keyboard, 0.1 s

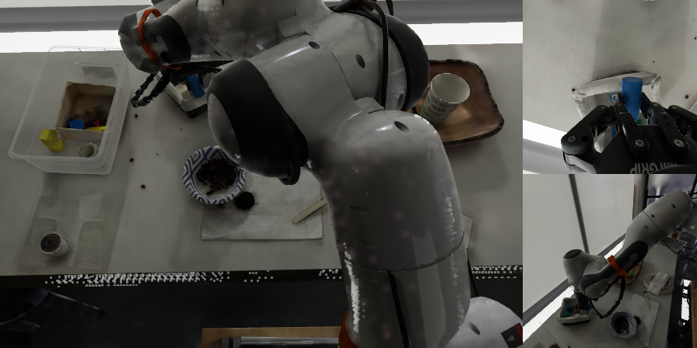R -168 757 641, -1 100 6, -92 1 -38, 28. Camera 870, -1 89 46, 100 1 0

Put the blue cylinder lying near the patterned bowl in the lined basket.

> d2 f7 w9 q3 x28
